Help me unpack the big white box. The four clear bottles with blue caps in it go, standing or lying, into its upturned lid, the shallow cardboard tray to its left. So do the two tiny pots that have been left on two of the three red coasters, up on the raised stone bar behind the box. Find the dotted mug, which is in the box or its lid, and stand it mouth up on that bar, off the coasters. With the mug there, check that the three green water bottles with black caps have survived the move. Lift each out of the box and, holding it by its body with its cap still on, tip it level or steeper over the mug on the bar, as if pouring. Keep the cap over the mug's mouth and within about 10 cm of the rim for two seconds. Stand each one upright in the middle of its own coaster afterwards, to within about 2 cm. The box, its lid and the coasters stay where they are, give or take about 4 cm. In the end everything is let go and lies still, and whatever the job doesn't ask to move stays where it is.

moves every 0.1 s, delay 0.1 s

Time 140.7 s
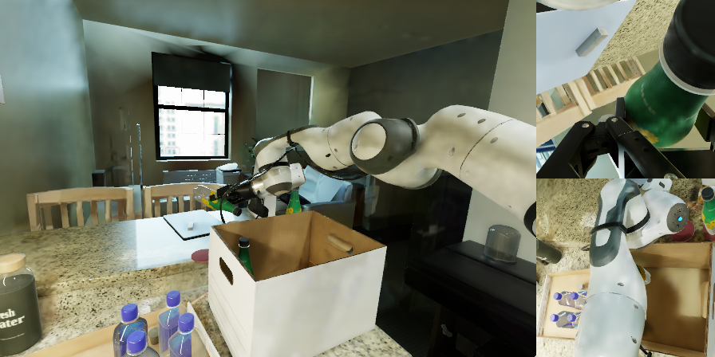C511 R445569490409537518465451420062e560511381

R498496499
R499499498
hold
R502501499
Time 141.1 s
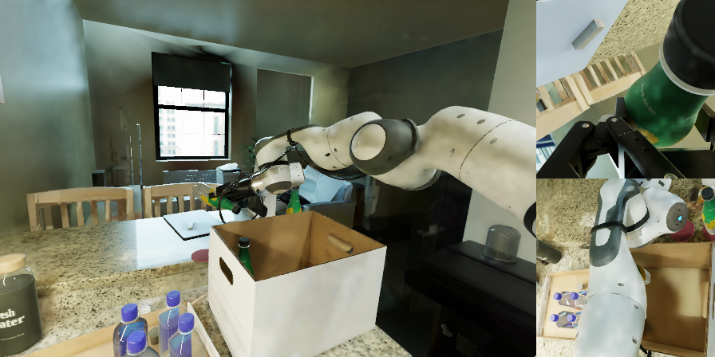C511 R445567490408536518465451420062e560511381

R502501499
R502501499
R502501499
R502501499
R502501499
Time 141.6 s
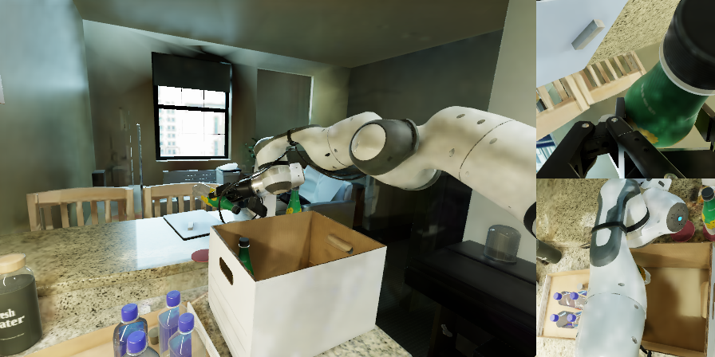C511 R445567490408535518465451420062e560511381

R502501499
hold
hold
hold
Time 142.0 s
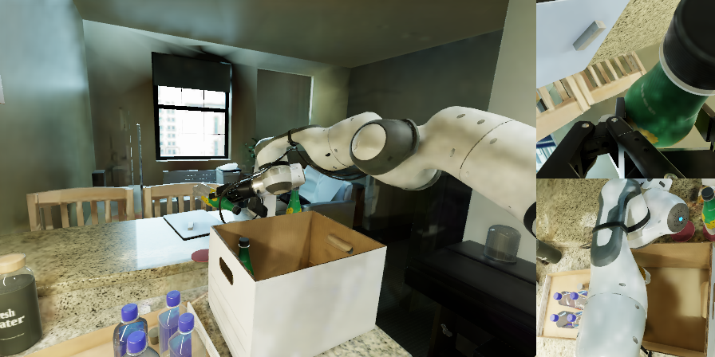C511 R445567490408535518465451420062e560511381

hold
hold
hold
hold
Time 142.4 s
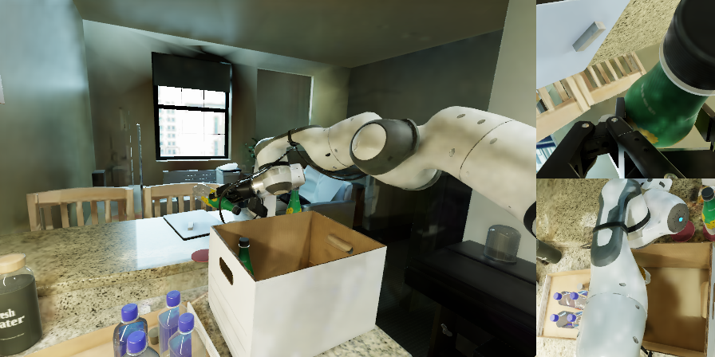C511 R445567490408535518466451420062e560511381

hold
hold
hold
hold
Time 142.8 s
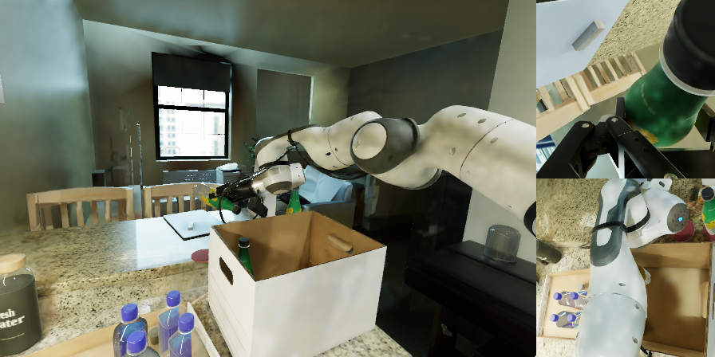C511 R445567490408535518465451420062e560510381

hold
hold
hold
R501497500501499499490
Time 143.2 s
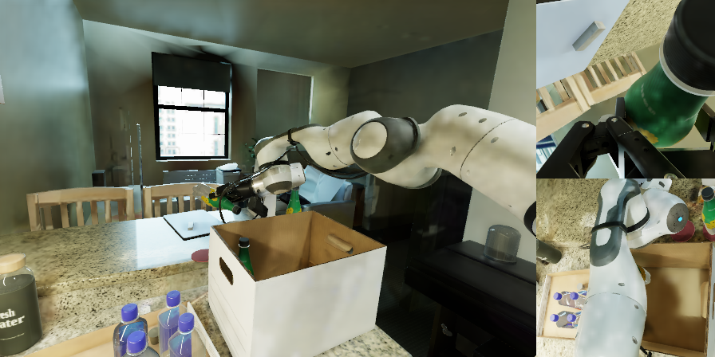C511 R445567490408536518465451420062e560510381

R503494500501499498490
R509490497503496494490
R515489495504493490490
R526487491507488483490
R534487487508484478490
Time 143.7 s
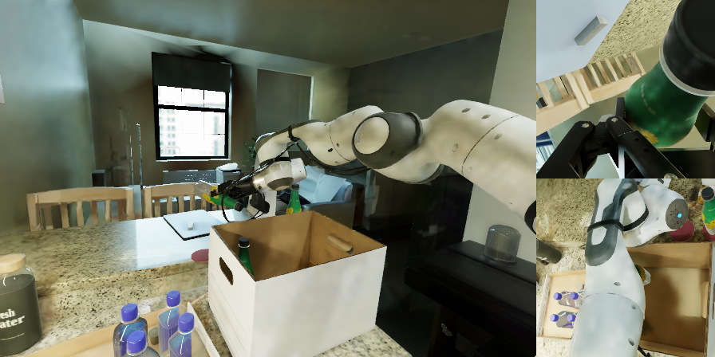C511 R447564490410539517465456417062e561506381

R542488483509481472490
R547490481509480469490
R548493480510479467490
R547496481510480466490
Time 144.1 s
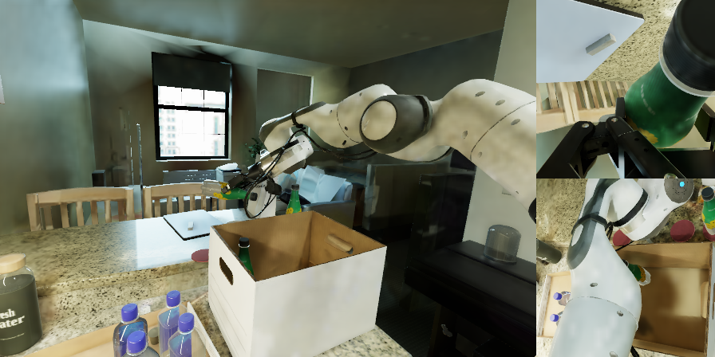C511 R459559487419559507474475407062e564497379

R545499483511480465490
R543502486511480465490
R540503490512480466490
R537503495512480466490
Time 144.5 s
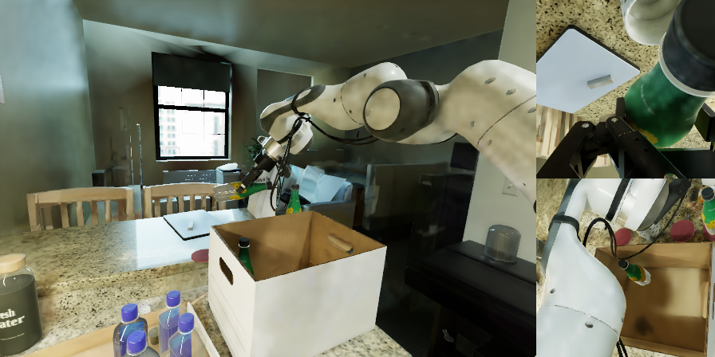C511 R472557482441581500490493401062e564490375

R536502500514480466490
R535502503514479466490
R534502504515479466490
R534501505515479466490
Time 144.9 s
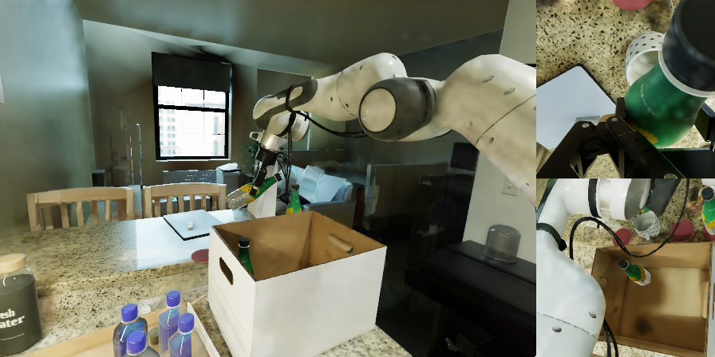C511 R483558480469595502512506401061e560488372

R532503508515478466490
R531504509515478465490
R527507512516479465490
R523511515516479465490
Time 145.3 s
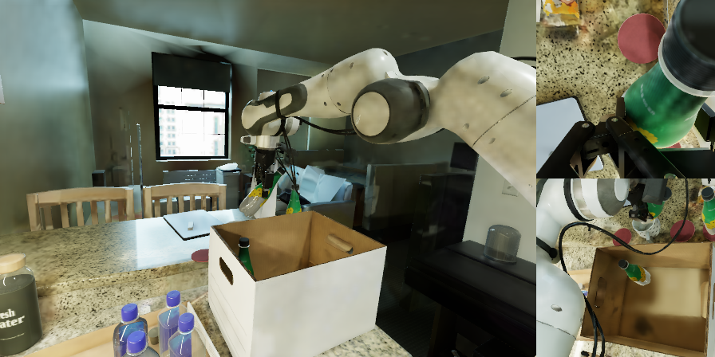C511 R492559481498599513537512408061e556489369

R519517517516479465490
R515521521517478465490
R511523524517479468490
R508524525516481470490
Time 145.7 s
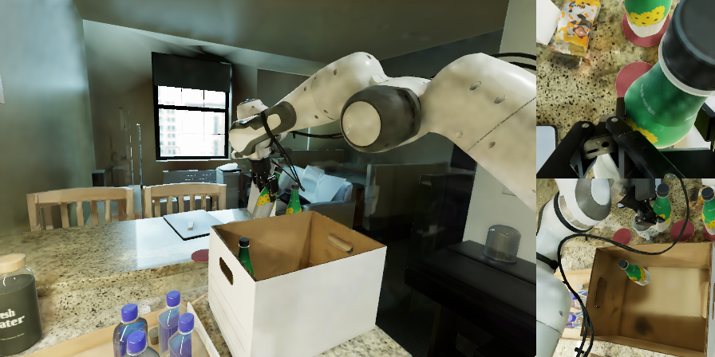C511 R498563483522594525557509418061e550490366

R506523522514484475490
R505521521513487479490e486521498
R503517518510490485490e490518500
R502514515508494490490
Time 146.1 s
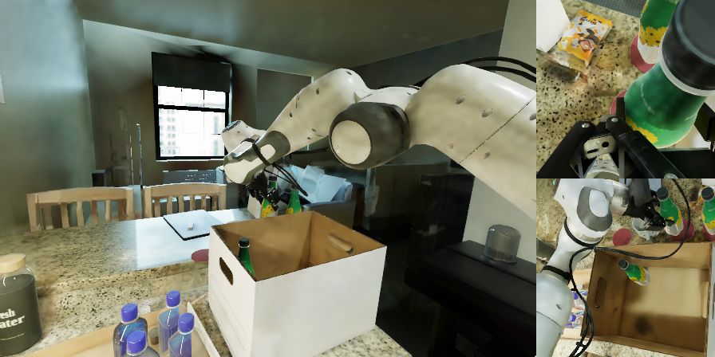C511 R500574487539583541572500431061e544496364

R499511512507497494490
R498508511507498496490
R497506510507498496490
R497504510506499496490
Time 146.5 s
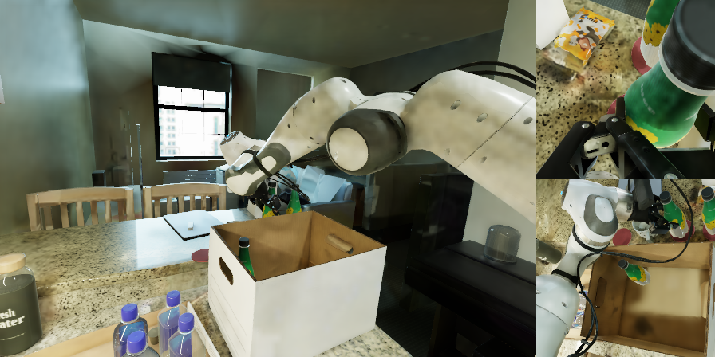C511 R501579488540581543575498434061e544498364

R497503510506500497490
R496503510507500497490
R496502510507500497490
R496502510507500497490
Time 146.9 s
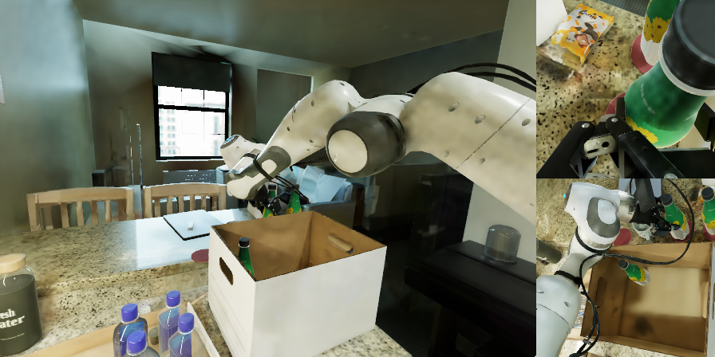C511 R501581488541580543575497434061e543499365

R496500510507500497490
R496499510507500497490
R496497510507500497490
R496496510507500497490
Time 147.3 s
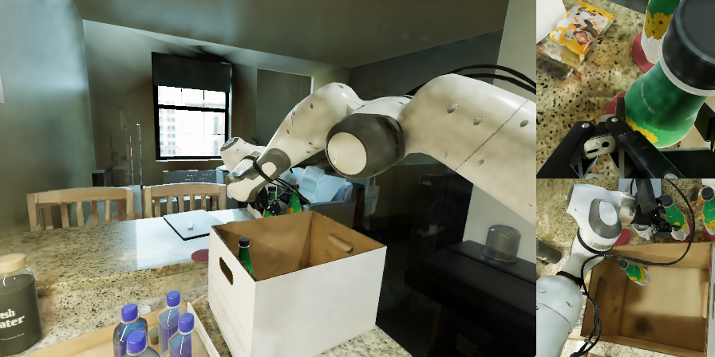C511 R501583488541580543575498434061e543500365

R496496510507500497490
R496496510507500497490
R496497509506500498490
R496497508504500498490
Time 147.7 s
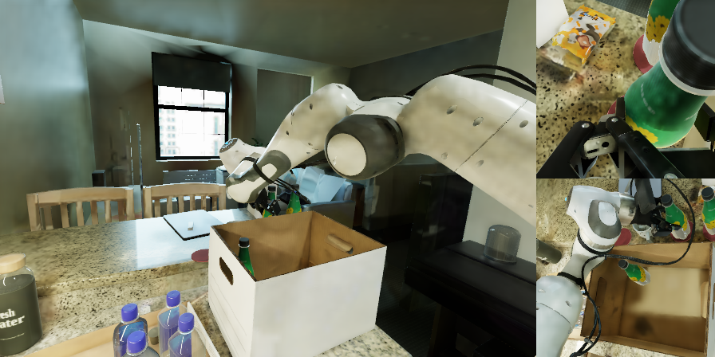C511 R501583488542579546575499434061e543500365

R497497506
R499498505
R501498502
R502499500
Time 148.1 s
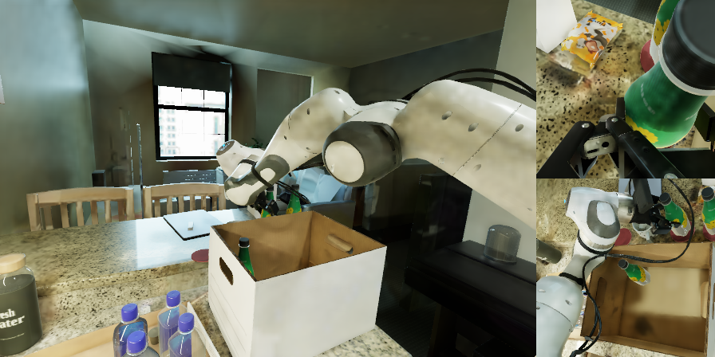C511 R500582490542577549575500434061e542502365

R502499499
R502500498
R502500498
R502500498
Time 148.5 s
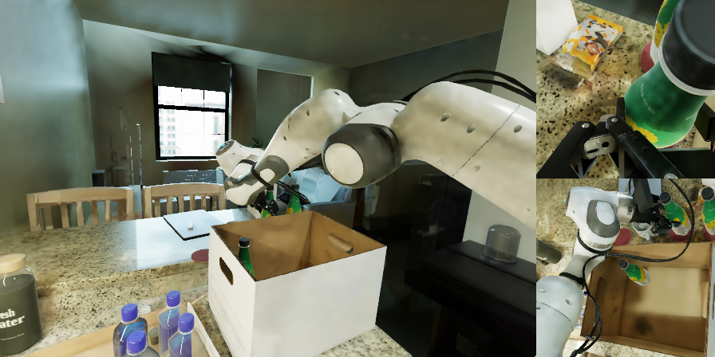C511 R500582491543576549575500434061e542503365

R501501498
hold
hold
hold
R500500499499500501521
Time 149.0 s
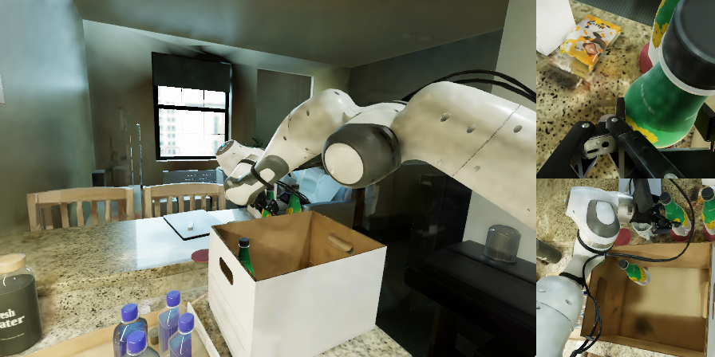C511 R500582490543576548575500434061e542503365

R500500499499500501521
R500500499499500501521
R500500498499499501513
R499500495
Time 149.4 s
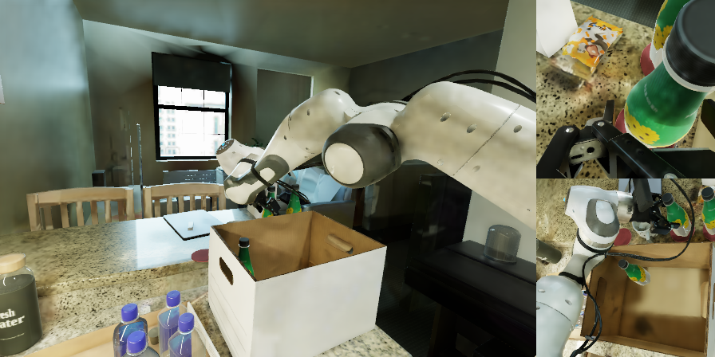C511 R500581491543576549575500434080e542503365

R497498492
R493490487
R489482481
R486470472498502502500
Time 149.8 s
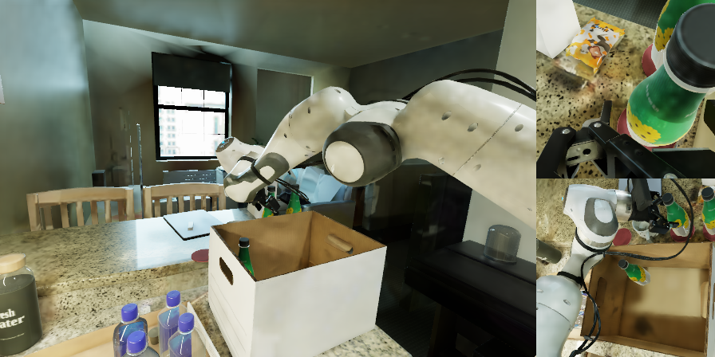C511 R500580491542576549575501434082e542502365

R485462464497504504500
R487460456496509510500
R491461450495514515500
R497471443494519521500
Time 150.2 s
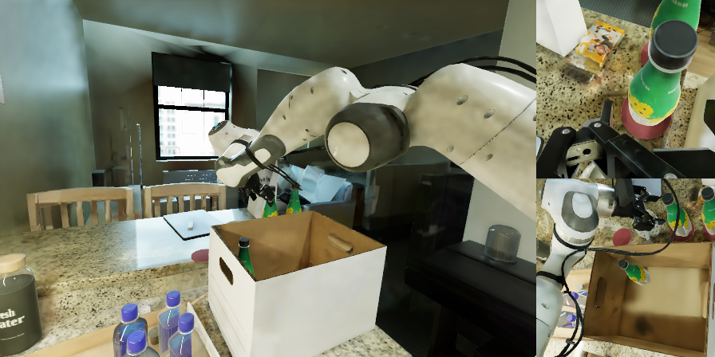C511 R494567484540578547572505431082e542494360

R503480438493523525500
R506495433493525528500
R508506429493526530500
R507515427493526531500
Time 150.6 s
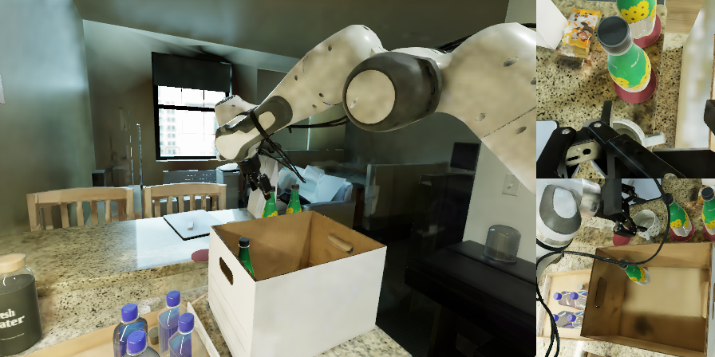C511 R492558473532587538556515419082e546482355

R508520426493527531500
R509522427493527532500
R509522429494527532500
R510523434494528532500
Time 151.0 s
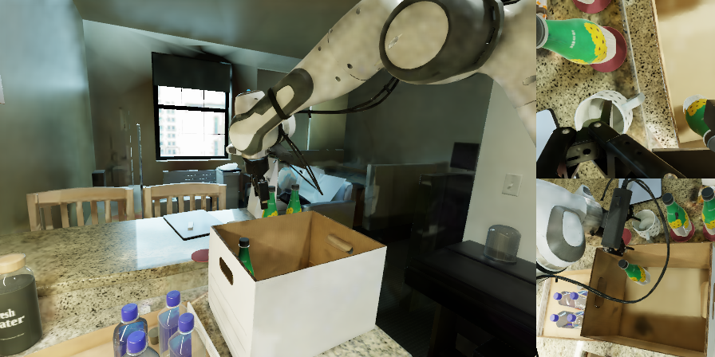C511 R492562455510596526523523406082e556466347

R511524437494528532500
R512525442494528531500
R513526446494528531500
R514526451494528530500
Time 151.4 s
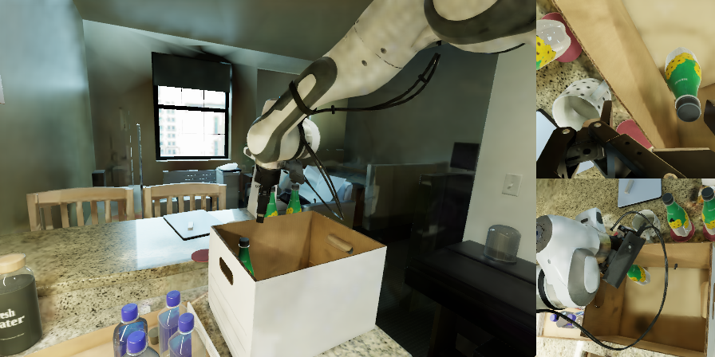C511 R491568441485597521491520403082e564458340

R515526455495528529500
R515526463496524525500
R514527470498521520500
R513526480499516514500
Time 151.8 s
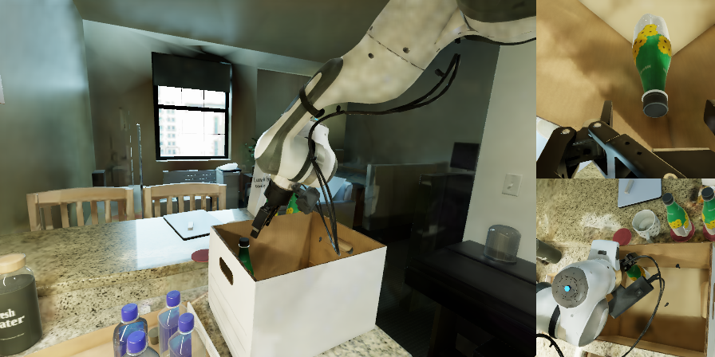C511 R490576429461590522461505408082e569455338

R511525488500513510500
R510523497501509504500
R509523503501506501500e498509519
R508519506501504499500e498508516
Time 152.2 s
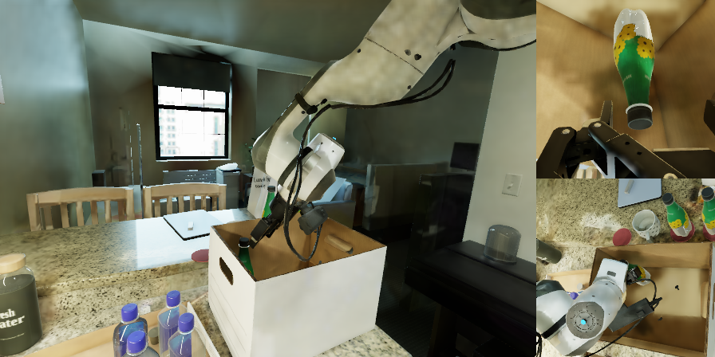C511 R490580424453585525451498413082e569455340

R508515507501503498500
R510512507502503498500
R510510505502502497500
R510510504502502497500
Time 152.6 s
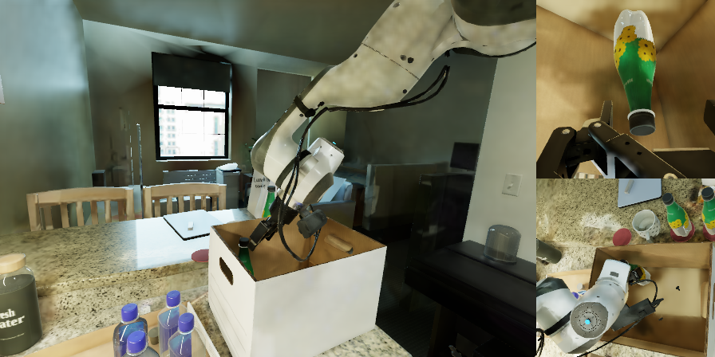C511 R490582425452584525450497414082e569456342

R510510504502502497500
R509509502501502498500
R507507501
R504503500
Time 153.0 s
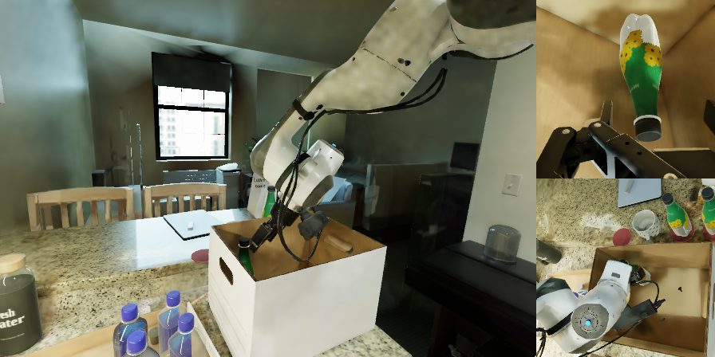C511 R491584426454585526449499414082e569457343

R502500500
hold
R500498499
R500498499
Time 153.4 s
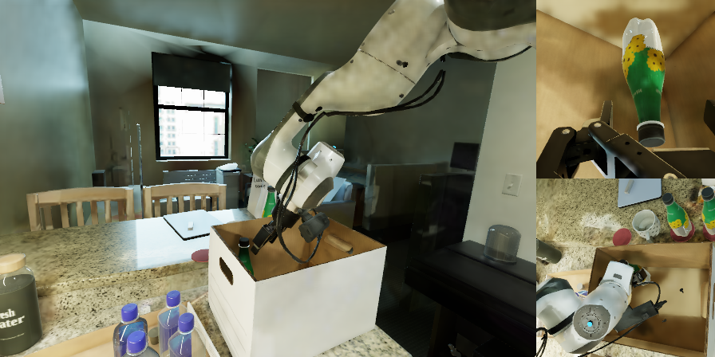C511 R492585426455585527448499415082e569457344

hold
hold
hold
hold
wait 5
